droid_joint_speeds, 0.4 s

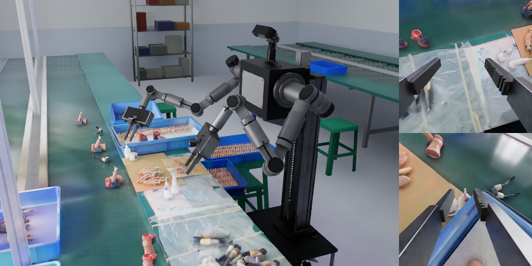R joints 145 -84 -52 -57 13 92 -73, 632 -368 119, 53 44 -73, 67 -74 4, 28. L joints -128 -74 123 -123 -26 112 -32, 517 313 229, 52 -15 -84, -25 -97 1, 62. Camera 943 1614 869, -32 -88 -34, -94 34 0

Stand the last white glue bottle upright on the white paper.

[0.00, -0.01, 0.00, 0.07, 0.00, -0.07, -0.01, 0.71, 0.00, 0.00, 0.00, 0.00, 0.00, 0.00, 0.00, 0.34]
